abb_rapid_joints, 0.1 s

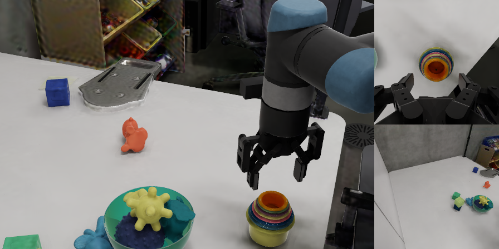R joints -222 -77 147 -160 -90 13, 333 -117 133, 0 1 -100, -82 -58 0, 72. Camera 261 519 656, 29 -78 -55, -94 -34 0
MoveAbsJ [-221.7,-77.3,147.2,-159.7,-89.8,13.1], vmax, fine, tool0;
g_MoveTo 72.4;

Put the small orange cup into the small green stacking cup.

MoveAbsJ [-221.6,-84.0,146.0,-152.0,-89.8,13.2], vmax, fine, tool0;
g_MoveTo 72.2;
